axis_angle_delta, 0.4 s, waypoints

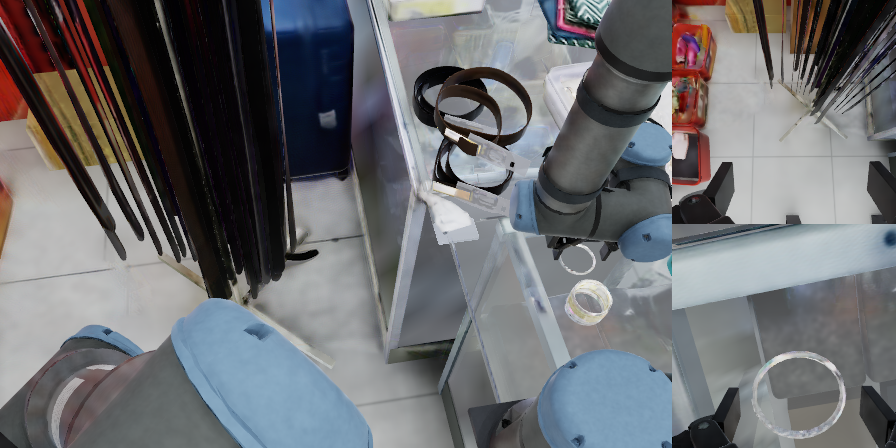R 375 -544 14, 0 0 -100, -17 -98 0, 80. L 377 370 608, 47 -2 -88, 0 -100 2, 88. Camera -152 -15 1032, 54 -9 -83, -16 -99 0

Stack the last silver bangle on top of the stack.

right position: -0.1 0.1 -0.4; rotation: 0.49 -0.87 -0.04 0.5; gripper: 5.6
left gripper: 8.8
